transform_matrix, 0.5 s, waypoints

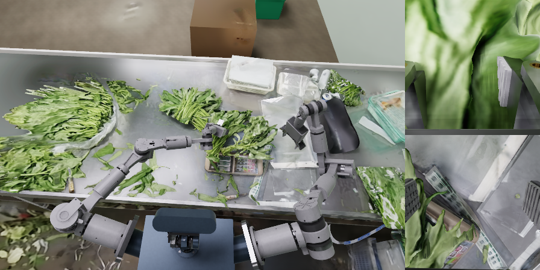R 494 -478 242, 12 -17 -98, -81 -59 0, 80. L 614 -126 153, 55 -26 -79, -43 -90 0, 33. Camera -104 -48 1315, 50 3 -87, 5 -100 0
right matrix: 0.576 -0.809 0.117 0.494 -0.792 -0.588 -0.167 -0.478 0.203 0.004 -0.979 0.242; gripper: 0.080
left matrix: 0.716 -0.430 0.550 0.614 -0.339 -0.903 -0.265 -0.126 0.611 0.003 -0.792 0.153; gripper: 0.033

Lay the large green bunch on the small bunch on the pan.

right matrix: 0.576 -0.809 0.117 0.495 -0.792 -0.588 -0.167 -0.478 0.204 0.003 -0.979 0.242; gripper: 0.081
left matrix: 0.712 -0.431 0.554 0.616 -0.339 -0.902 -0.266 -0.126 0.615 0.001 -0.789 0.150; gripper: 0.070
